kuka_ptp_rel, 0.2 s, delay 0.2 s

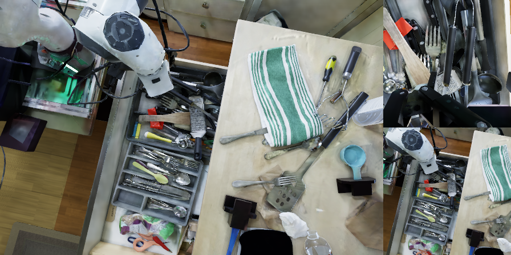R joints -4 -18 -12 -157 6 143 -5, 395 -84 37, 10 10 -99, 27 96 12, 87. Camera 517 -305 750, -2 11 -99, 98 18 0

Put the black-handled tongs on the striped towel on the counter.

PTP_REL {A1 1.63, A2 3.77, A3 -0.43, A4 -0.43, A5 4.85, A6 5.12, A7 -1.87}
